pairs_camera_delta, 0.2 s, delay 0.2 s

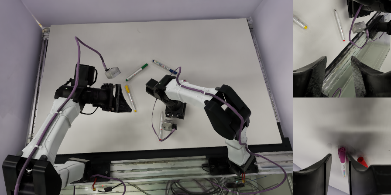R 163 30 916, 41 36 84, -89 -6 46, 26. L -84 40 760, 77 7 64, 64 5 -77, 48. Camera 884, 1 -36 -93

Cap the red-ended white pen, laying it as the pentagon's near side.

R: position x=-13 y=-21 z=-41 rotation rx=+0.9 ry=+1.0 rz=+3.2 grip=+3 | L: position x=+0 y=+0 z=+0 rotation rx=+0.1 ry=+0.1 rz=+0.0 grip=-1
